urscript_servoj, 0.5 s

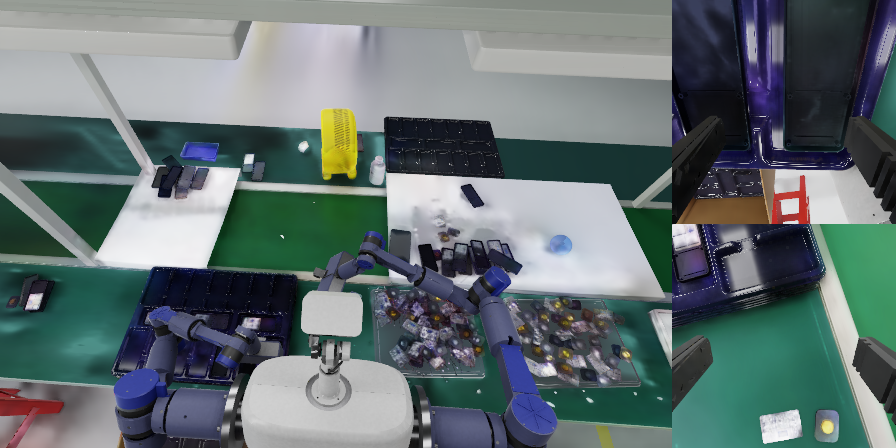R joints 6 86 24 -88 64 80 2, 436 63 181, 14 49 -86, 96 -28 0, 73. L joints 8 71 -13 -139 -66 115 -112, 194 231 89, 0 0 -100, 2 -100 0, 60. Camera -83 -14 1308, 56 3 -83, 6 -100 1
servoj([0.1024, 1.5095, 0.4228, -1.5410, 1.1182, 1.3938, 0.0275]) # right
rq_move(27) # right
servoj([0.1366, 1.2421, -0.2331, -2.4316, -1.1573, 2.0131, -1.9527]) # left
rq_move(70) # left

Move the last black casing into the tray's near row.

servoj([0.0972, 1.5097, 0.4214, -1.5421, 1.1161, 1.3895, 0.0313]) # right
rq_move(25) # right
servoj([0.0783, 1.2533, -0.2446, -2.4401, -1.2200, 2.0064, -1.9860]) # left
rq_move(69) # left
